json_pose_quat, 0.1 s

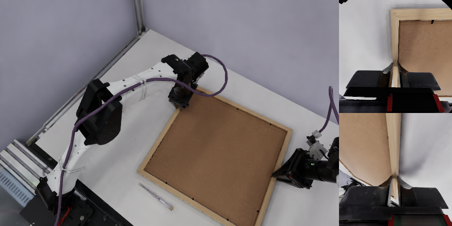R 459 -222 26, 8 43 -90, 4 -90 -43, 16. L 492 187 27, 26 2 -96, 8 -100 0, 15. Camera 137 -6 756, 37 26 -89, 57 -82 0
{"right": {"position": [0.459, -0.222, 0.026], "rotation": [0.221, -0.974, -0.012, -0.045], "gripper": 0.016}, "left": {"position": [0.492, 0.187, 0.027], "rotation": [0.003, -0.990, -0.039, -0.133], "gripper": 0.015}}

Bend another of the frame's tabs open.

{"right": {"position": [0.457, -0.218, 0.028], "rotation": [0.182, -0.982, -0.018, -0.047], "gripper": 0.032}, "left": {"position": [0.475, 0.190, 0.003], "rotation": [0.014, -0.995, -0.035, -0.093], "gripper": 0.000}}
